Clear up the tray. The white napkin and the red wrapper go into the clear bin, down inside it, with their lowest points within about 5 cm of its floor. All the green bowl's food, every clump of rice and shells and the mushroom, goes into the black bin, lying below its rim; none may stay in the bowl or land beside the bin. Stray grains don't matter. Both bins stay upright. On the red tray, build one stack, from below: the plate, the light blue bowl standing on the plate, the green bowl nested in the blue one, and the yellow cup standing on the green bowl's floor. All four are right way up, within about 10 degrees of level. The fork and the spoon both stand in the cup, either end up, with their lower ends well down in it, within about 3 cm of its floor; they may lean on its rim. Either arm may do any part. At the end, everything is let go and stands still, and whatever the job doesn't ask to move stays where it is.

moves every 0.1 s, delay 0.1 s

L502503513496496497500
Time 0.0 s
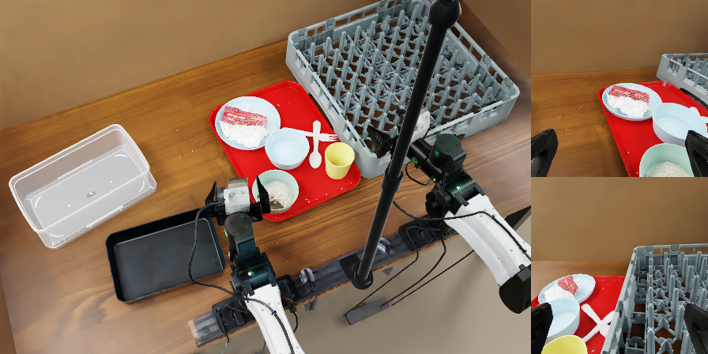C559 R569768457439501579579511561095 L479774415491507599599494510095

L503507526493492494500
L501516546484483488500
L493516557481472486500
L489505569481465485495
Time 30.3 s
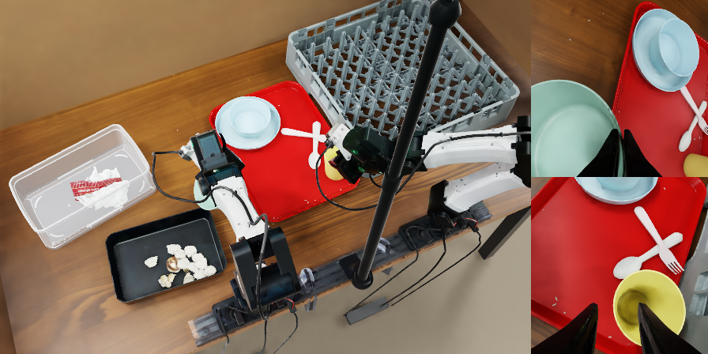C559 R540786440451571550562488577028 L471784432497577564574458553005

L511490567501524543495
L512487570502526543495
L515488571501527543495
L519488573502525539495
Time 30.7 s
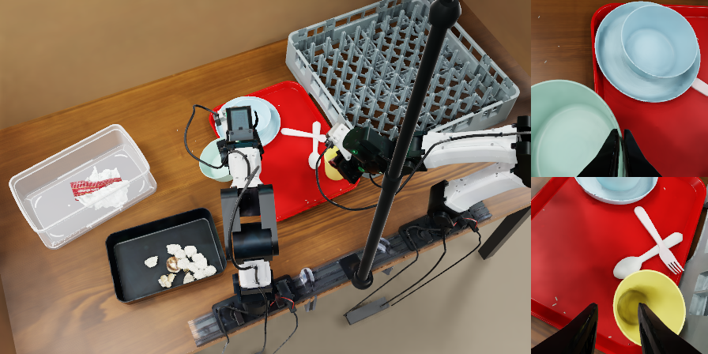C559 R540786440451571550562488577028 L480789452490577563596490527005

L523488575502522535495
L527487574503514526495
L530487573505507519495
L525492558506502513495
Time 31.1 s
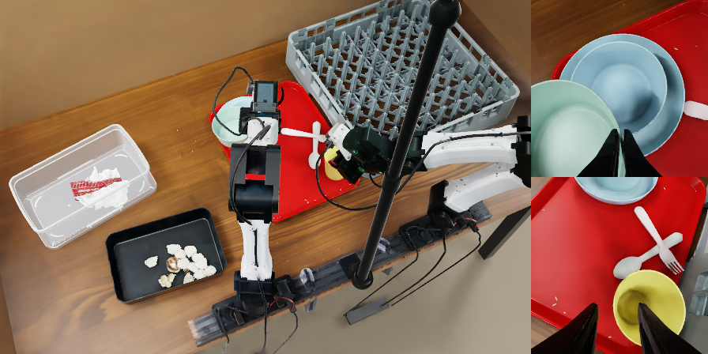C559 R540786440451571550562488577028 L490792475486575565599517502005

L519499545505499509495
L508509527505497507495
L502514519505497505495
L499516511505497504495
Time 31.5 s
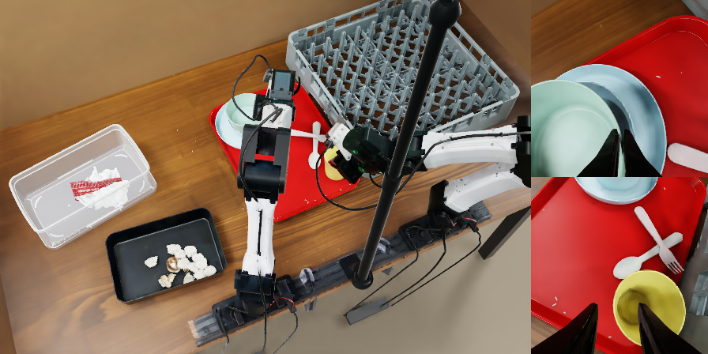C559 R540786440451571550562488577028 L497798488484573566597523499005

L499520505503497504495
L498513501501497504495
L498502501501497504495
L498495502501497504495
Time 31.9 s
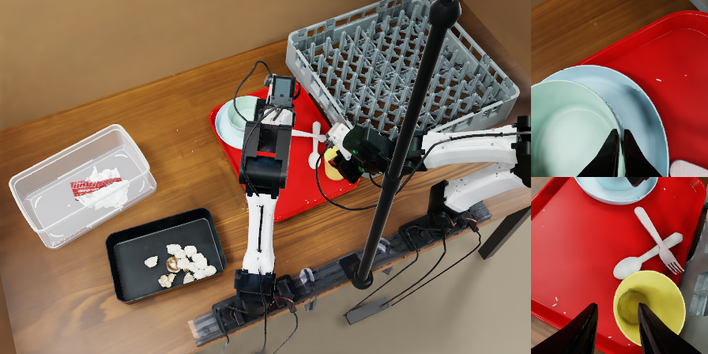C559 R540786440451571550562488577028 L497803489484572568597523499005

L498495502501497504495
L498494502502497504495
L498494502502497504495
L498495502502497504495
L498495502501497504495
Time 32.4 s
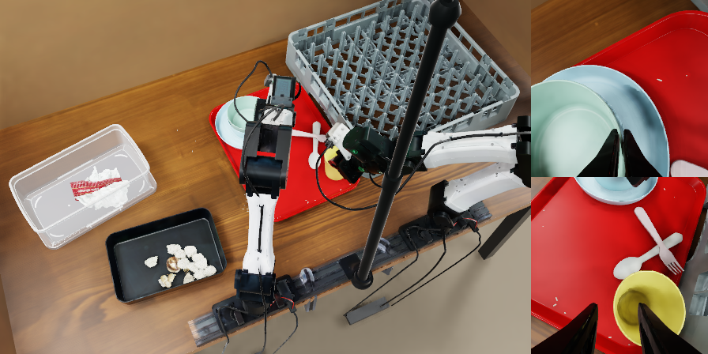C559 R540786440451571550562488577028 L497803489483571568597524500005

L499495502501498503495
L500495503
L500496504
L500496504
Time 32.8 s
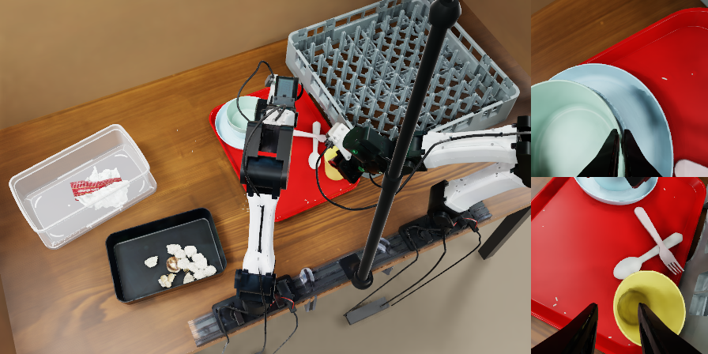C559 R540786440451571550562488577028 L496803489479571567596527501005

L501496504
L501497503
L501498502
hold
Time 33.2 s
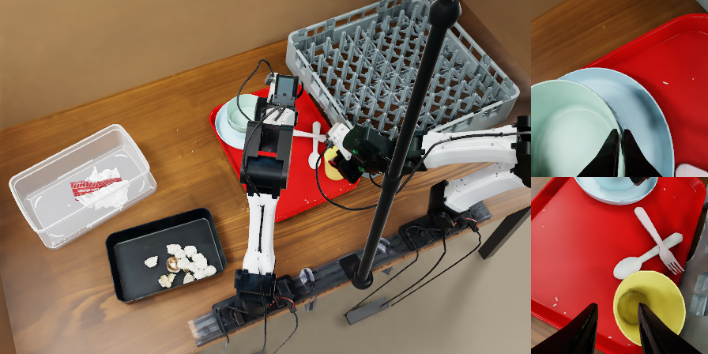C559 R540786440451571550562488577028 L496802490479570568596527502005

hold
R495509504 L501500500500500499521
R490519508 L501500500500500499521
R490529509 L501500500500500499515
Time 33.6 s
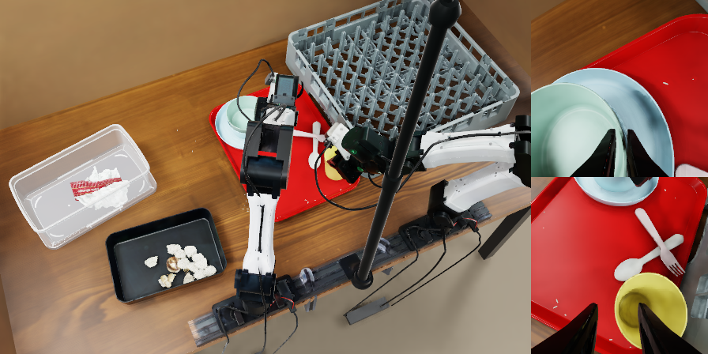C559 R538786441450570550562489577028 L496802490479570568596527502017

R498538508499500497500
R506544504498499495500 L503473498503501499500
R511545501498499494500 L504446496506501498500
R512534499498499495500 L505431489507501498500
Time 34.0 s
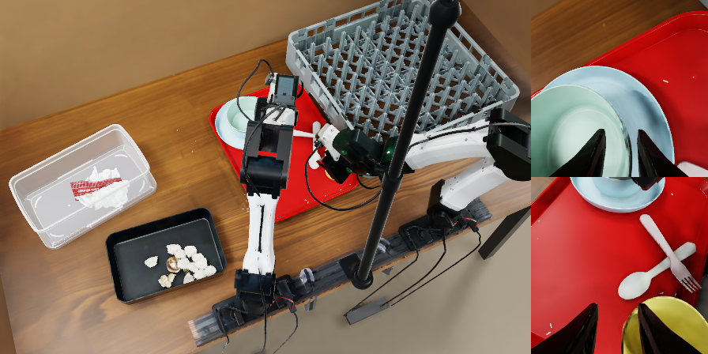C559 R533793445448569551563490577028 L496802488478572566596527502025

R512524497498499495500 L507417486511500497500
R510516497499500497500 L492428474513501496506
R510513498 L476448463513501494506
R510514497499500497500 L460471448510503494509
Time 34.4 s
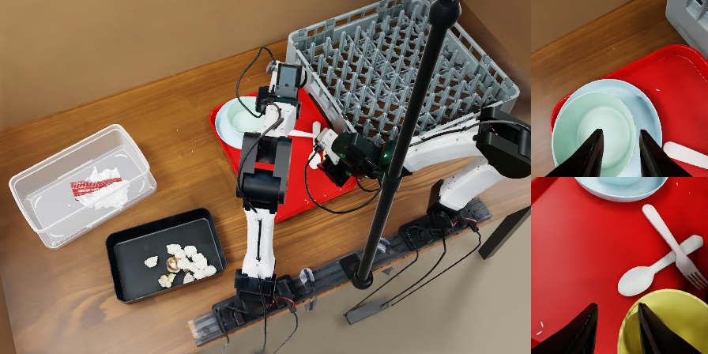C559 R533797445449570550562489578028 L497782483481566573597524503029

R511514497499500497500 L448485444507504493507
R508510498499500497472 L448486444507506493510
R504505499500500499472 L454481446509508493507
R502503500499500500490 L459478447510510493510
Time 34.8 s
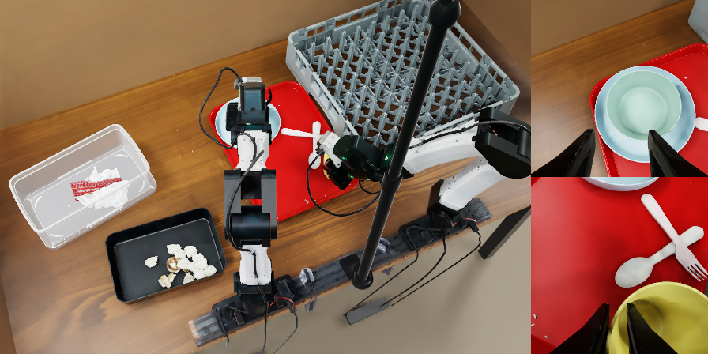C559 R535800444451571551562488577011 L478775466483560578598517508042

R502504499499500499490 L461479448510511494507
R502504499499500499490 L465485451509512493509
R502504499 L469492453507513492506
R499482500500500501490 L479501461504513492506
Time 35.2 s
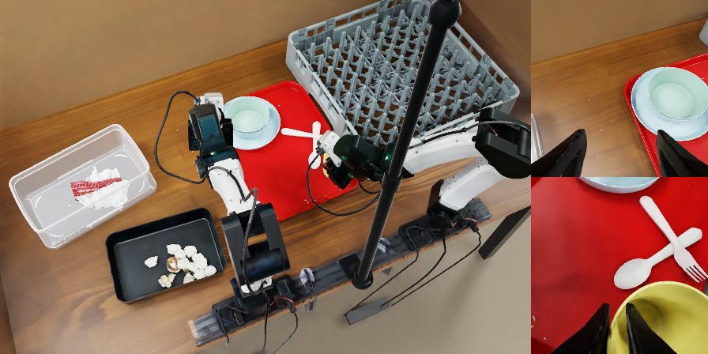C559 R535799445450570551562488577011 L459767451487552584599508510054

R496459502500500503490 L489505469503513492500
R493446503501500503490 L503505482503512495500
R484435507502500506490 L509504489502510497500
R476432511503500507491 L512505493501508499500
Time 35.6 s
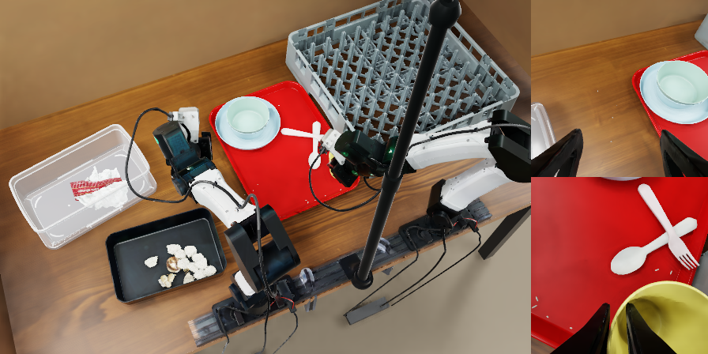C559 R538795443455576548561487578011 L451767443496551586600501504058

R473434515503500507491 L509505493501506499500
R460449523504498508491 L506505493501504500500
R451467528504496506491 L505506492500503499500
R456482525503496504491 L504503494
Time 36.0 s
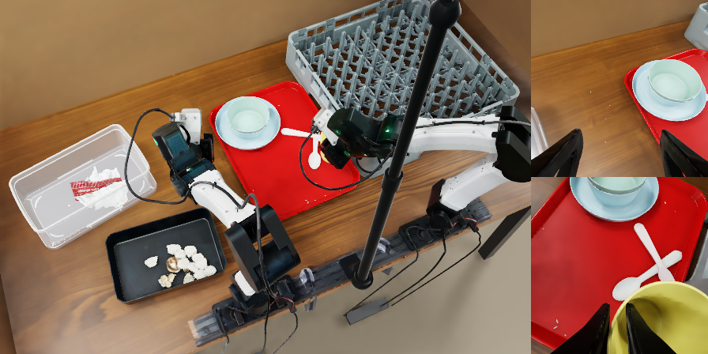C559 R530782448453574548561489578011 L453768442500550586600500500058

R463484520503496504491 L503499496
R474479513503497505491 L502499498
R481476509504498505491 L501501498
R486476507504499506491
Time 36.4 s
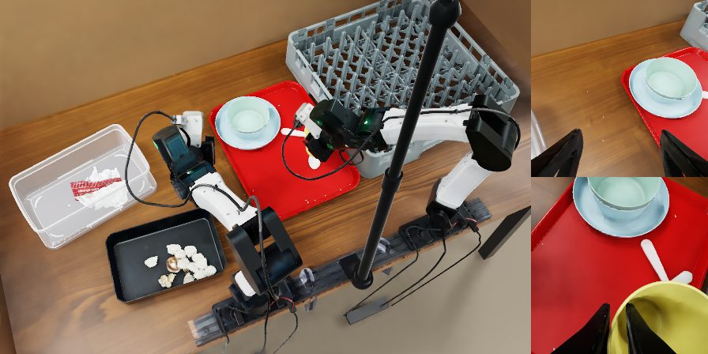C559 R522784452453576545559489580011 L454768441502550587600500498058

R488476507504499506491
R489477507504499505491
R489477506504500505491
R491481505503500505491
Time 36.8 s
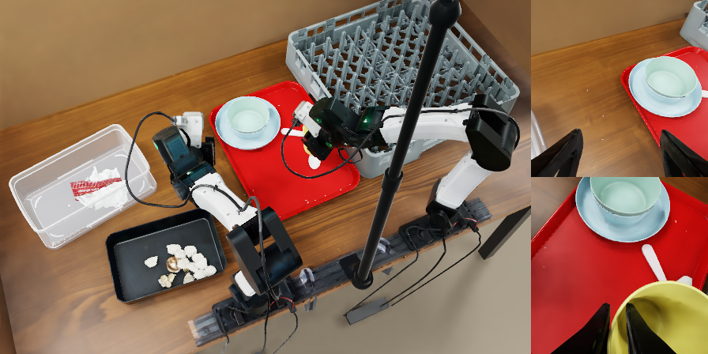C559 R521782453451574545558489581011 L454768441502550587600500498058

R495488503502500503491
R498494502
R499495501
R500497501
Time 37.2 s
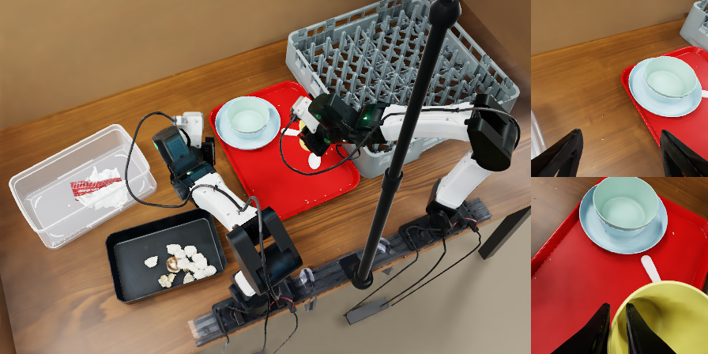C559 R519779454449572546558489581011 L454768441502550587600500498058

R500497501
R500497501
R500497501
R501498501
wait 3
R491498507500500500491
R481498513499498499491
R463500524498496497491
R451508528496494494491
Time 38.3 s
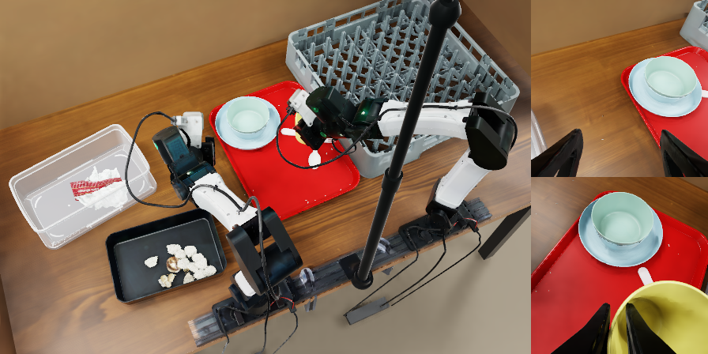C559 R515774458447570548559489580010 L454768441502550587600500498058

R443512531494491493491
R440512531493490494491
R439510532493490495491
R438510531493489495491
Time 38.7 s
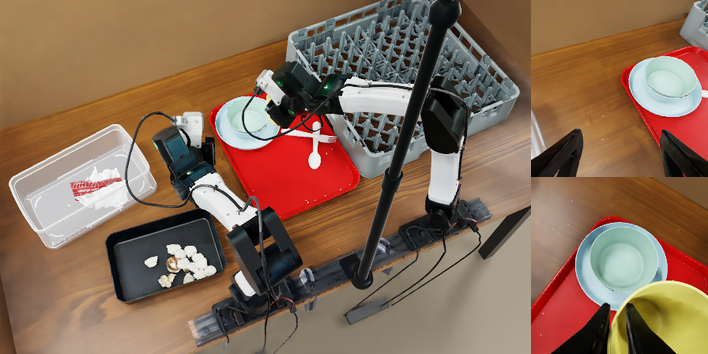C559 R496773471449574544554489583010 L454768441502550587600500498058

R447518524494490495491
R457527518494491496491
R475541507495493496491
R486550501495495497491
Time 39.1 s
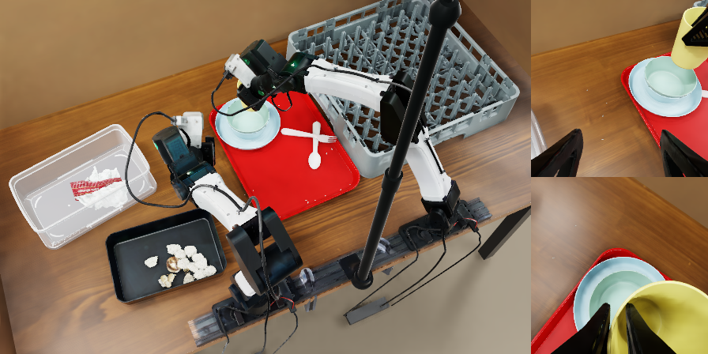C559 R479774482448576538548490587010 L454768441502550587600500498058

R495555496495496497491
R502563493494497495491
R506570490493497492491
R507569490493498492491
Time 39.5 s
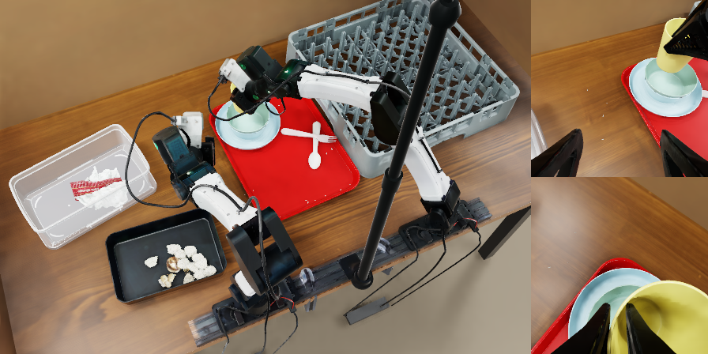C559 R475781484444573538547490588010 L454768441502550587600500498058

R507557490493498492491
R507546490493498493491
R506533491494498494491
R505526491494498494491
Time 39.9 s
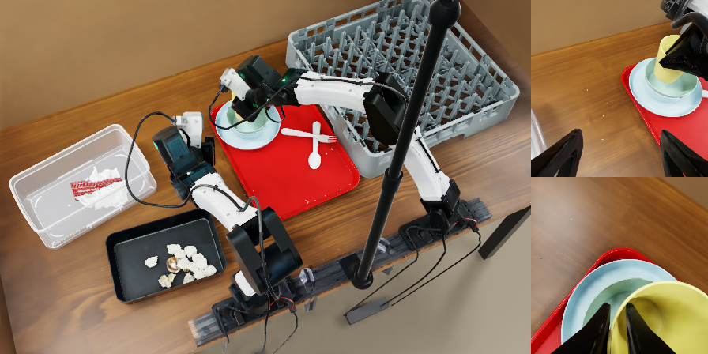C559 R476788483445575538547490588010 L454768441502550587600500498058

R505527491494498494521
R504526492495498495521
R502524493495498496515
R502524493495498496500
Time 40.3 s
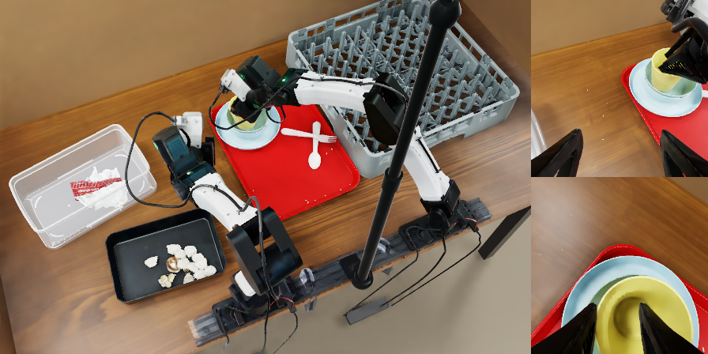C559 R476789483446576537546490588030 L454768441502550587600500498058

R502524493495498496500
R502524493495498496500
R504495493497499498500
R505464493499499500500
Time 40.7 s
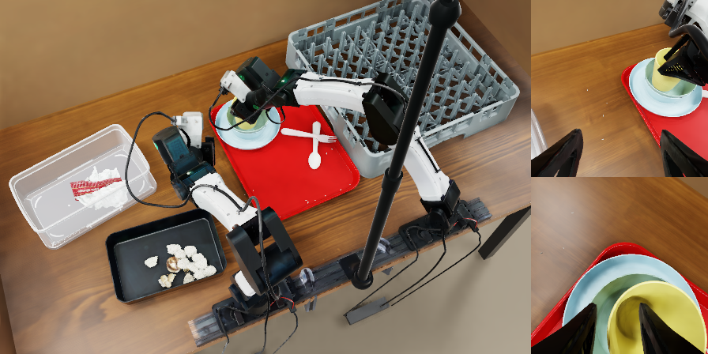C559 R477791482447578535545491589030 L454768441502550587600500498058

R510440492501499503500
R514421491503499507500
R533449493500496502500
R547482497497493496500
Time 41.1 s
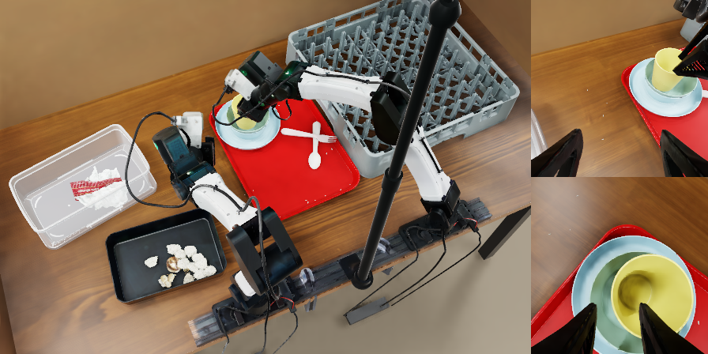C559 R482783479451581531544492589030 L454768441502550587600500498058

R565527500492490487507
R572558498488488480507
R568557494487486480506
R561542494488485483500
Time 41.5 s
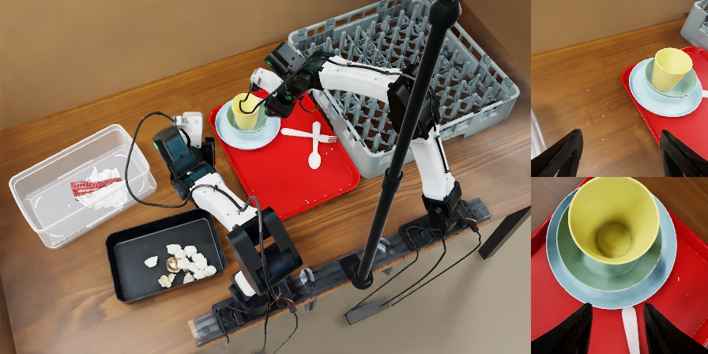C559 R503791481462590520538495592037 L454768441502550587600500498058

R546527494491486489500
R536521494493488491500
R521514492495491495500
R511509491497493497500
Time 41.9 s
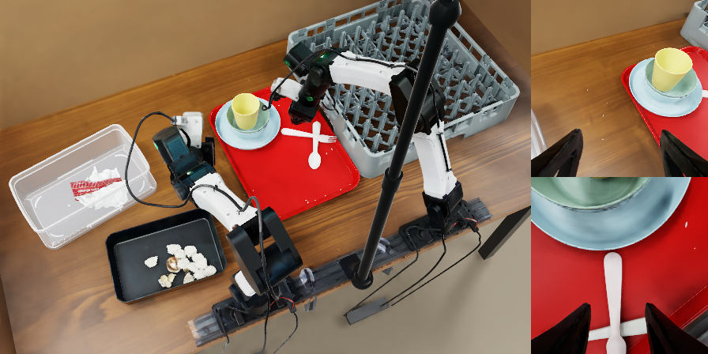C559 R518799482473596508528499596039 L454768441502550587600500498058

R506508491497496498500
R505508491497497498500
R505507491497498498500
R505507491497499498500
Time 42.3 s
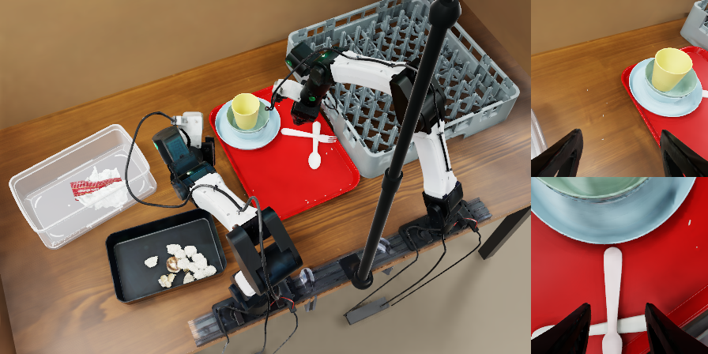C559 R519799482473596507524500597039 L454768441502550587600500498058

R504506493
R502503496
R501500498
R500500498
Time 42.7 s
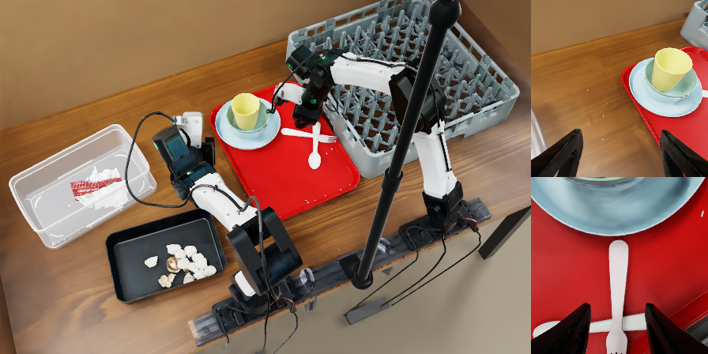C559 R520801480475597505523501597039 L454768441502550587600500498058

hold
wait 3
R497507501
R494516502501501500500
R491526503501502500500
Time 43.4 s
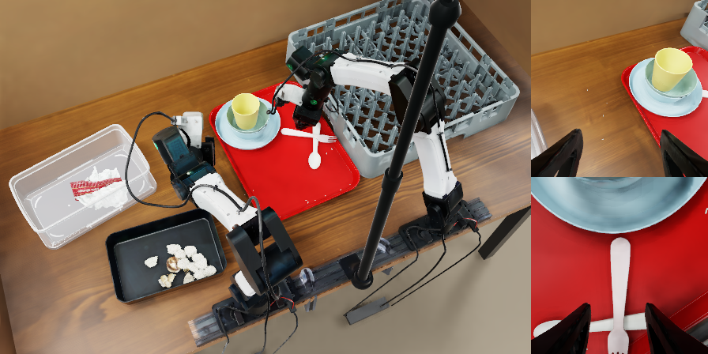C559 R520802480475597505523501597039 L454768441502550587600500498058

R491535502500503499500
R496538498498503498500
R498535496498502498500
R499530496
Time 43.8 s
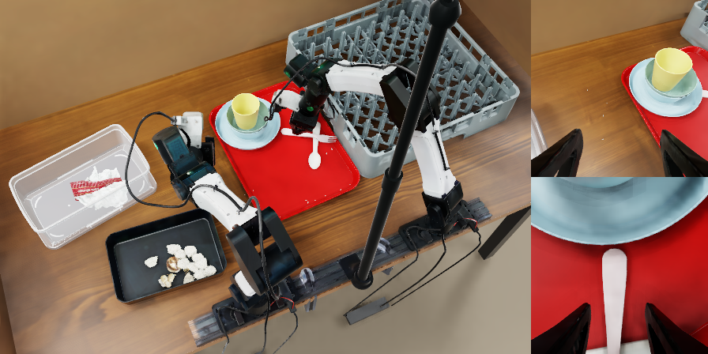C559 R518811481474596505524501597039 L454768441502550587600500498058

R499527496
R499520496
R499513497
R499512497
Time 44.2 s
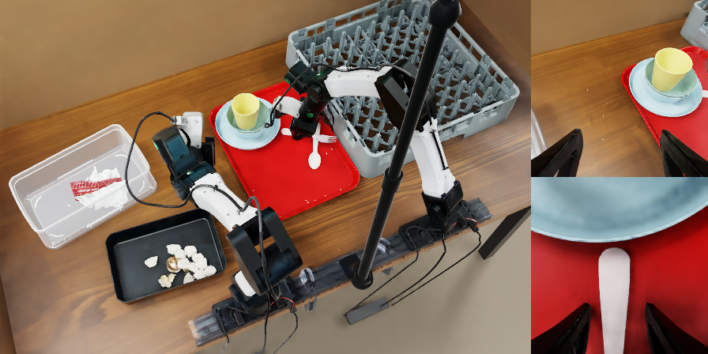C559 R518816481474596506525501597039 L454768441502550587600500498058

R499512497
R499512497
R499512497
R500512496499501498462
R501512496499501498462
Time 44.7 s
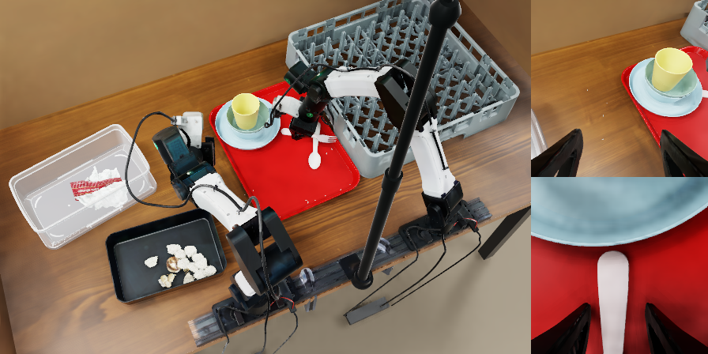C559 R517816481472596506525502597028 L454768441502550587600500498058

R504512498500501497484
R504512498500501497484
R504512498500501496484
R500484502501501498490
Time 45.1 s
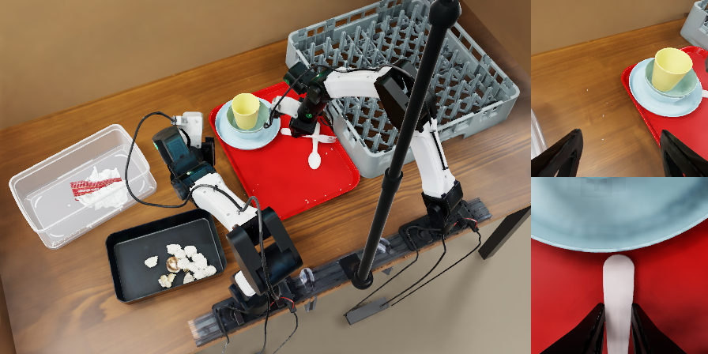C559 R517816480471596505525502597018 L454768441502550587600500498058

R495455506502501499490
R493433506504502503490
R486416511510502510490
R488415501514506521490
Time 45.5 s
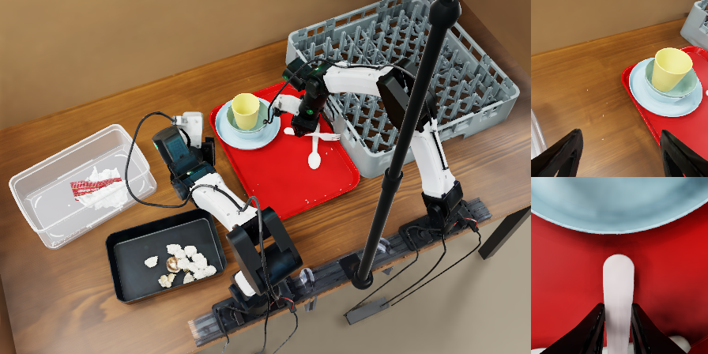C559 R519810479477597502526505596018 L454768441502550587600500498058

R491418490516509530490
R499450479510509526490
R504483475501508517490
R503499482497506508490
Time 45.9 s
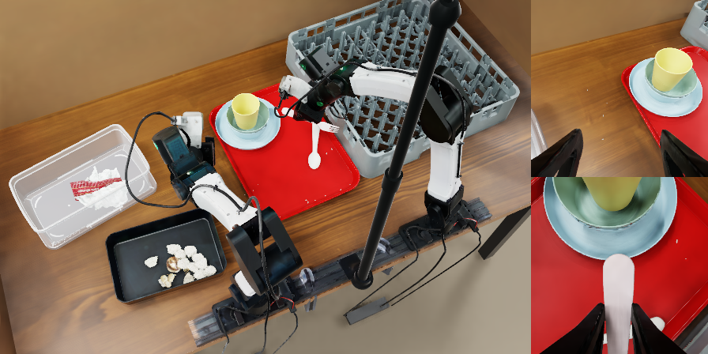C559 R517791477453586519533497594018 L454768441502550587600500498058

R501497490497504504490
R496484498501502505490
R494480501503501506490
R495481500503500505490
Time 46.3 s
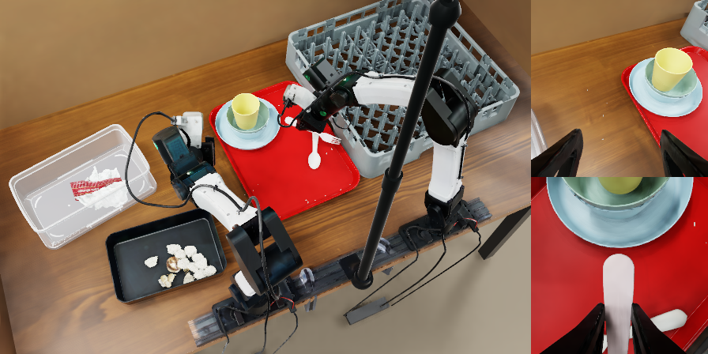C559 R519796473453587517537501593018 L454768441502550587600500498058

R495480500503500505490
R496482501502500504490
R497488501501500503490
R498494501
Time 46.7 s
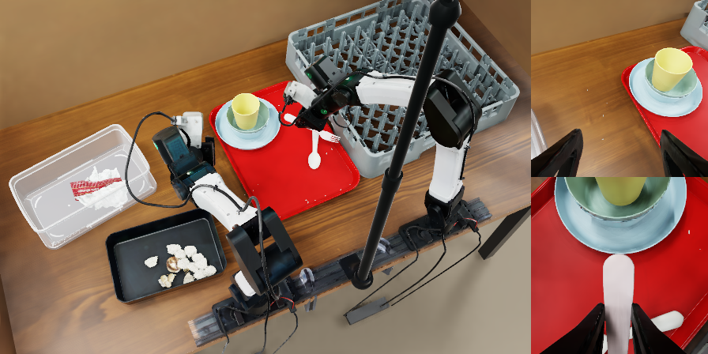C559 R518792473450585519537501593018 L454768441502550587600500498058

R498496502
R498496502
R498496502
R498496502
R498496502
R498496502
R499497502
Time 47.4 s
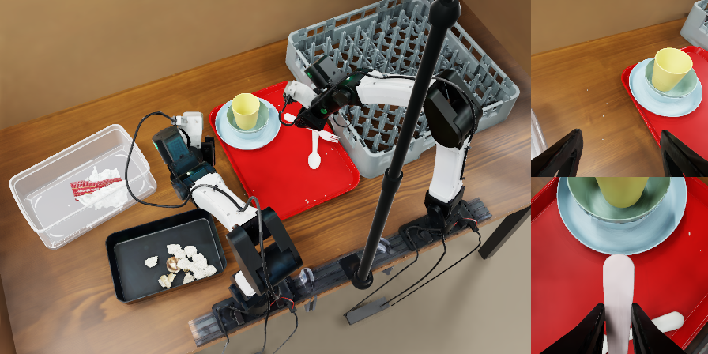C559 R518792473450584519537501593018 L454768441502550587600500498058

R499498501
hold
hold
hold
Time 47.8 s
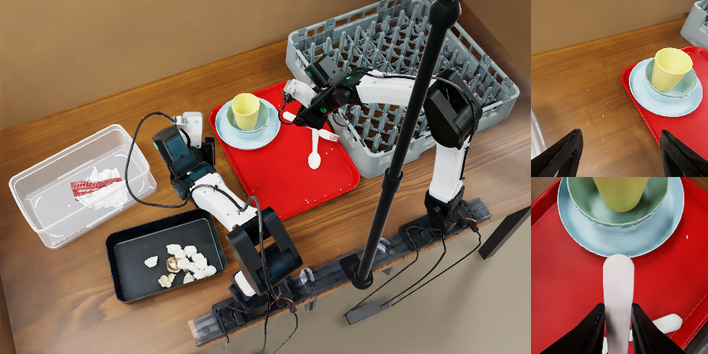C559 R517791473449584519537501593018 L454768441502550587600500498058

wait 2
R493491503503501505490
R484481507506502510490
R470468512510504518490
R462463513512505523490
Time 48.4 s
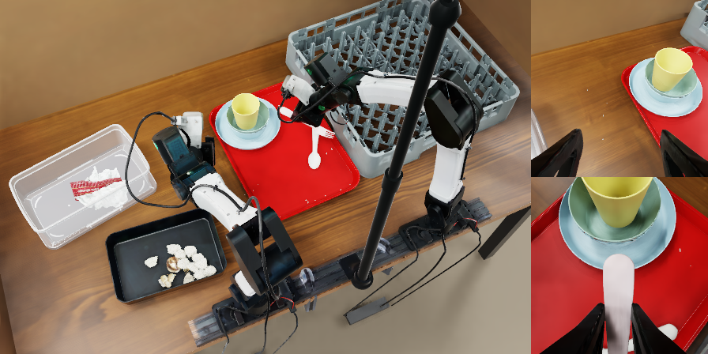C559 R513786476443578524538499593018 L454768441502550587600500498058

R458461514513507526490
R458463513512508526490
R459471515510509525490
R459480519509510523490
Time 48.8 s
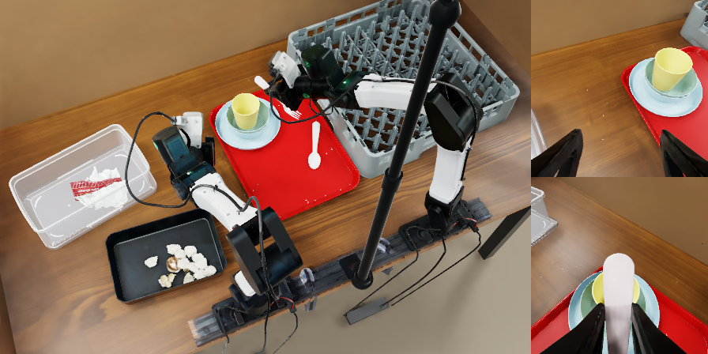C559 R496764481420544540542494591018 L454768441502550587600500498058

R454499528506510519490
R448505536506510517490
R455517536504509513490
R465529531503508509490
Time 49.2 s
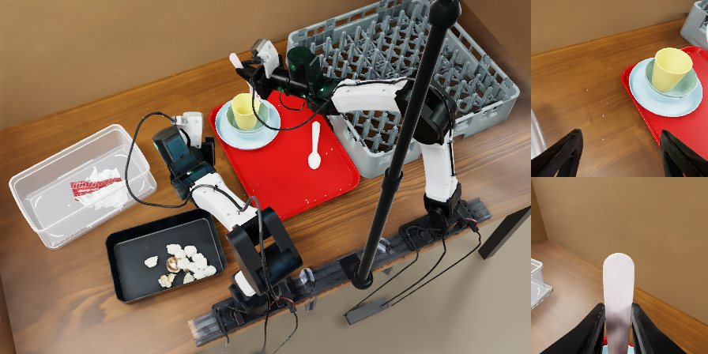C559 R478754489414514549549496587018 L454768441502550587600500498058

R484547519500506503490
R496558510498505499490
R503565503497504497490
R508574499496503495490
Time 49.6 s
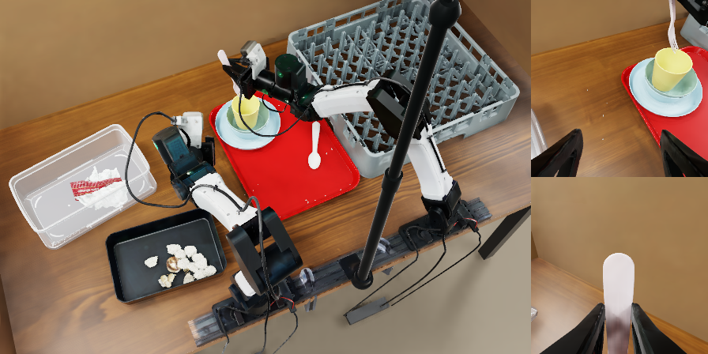C559 R472759494415502552552497585018 L454768441502550587600500498058

R508581498495503493490
R508579498495503492490
R508561498495503493490
R507546499496503494490
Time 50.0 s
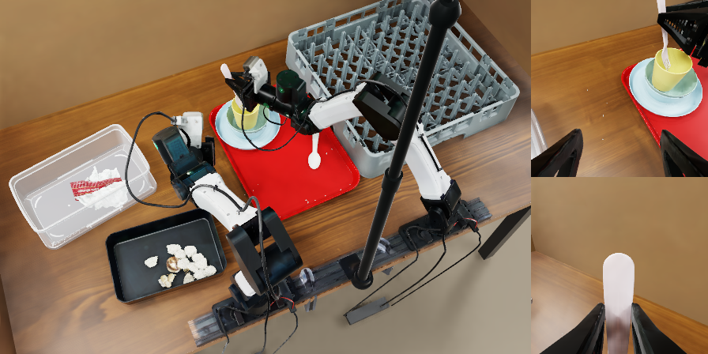C559 R473773494415503553553497585018 L454768441502550587600500498058

R506535499497502495524
R506534499497502495524
R506535499496502494518
R506535499496502494500
